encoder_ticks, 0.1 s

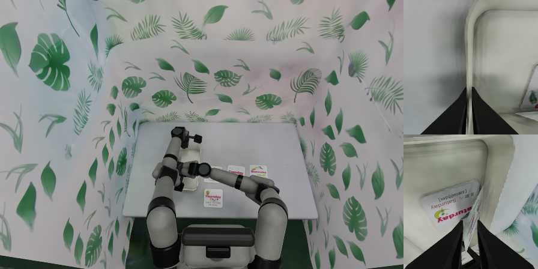R joints -36 10 -67 -93 -71 -9 -57, 422 184 73, 33 39 -86, 6 90 43, 19. L joints -45 1 -16 -36 -63 3 -78, 590 163 30, -5 -1 -100, -100 7 5, 5. Camera -107 26 1242, 54 2 -84, 1 -100 -2
1642,2160,1284,991,1243,1951,1399,19,1540,2054,1866,1638,1332,2083,1157,5

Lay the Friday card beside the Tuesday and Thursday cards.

1659,2192,1297,979,1246,1946,1487,18,1537,2061,1851,1642,1345,2084,1162,0
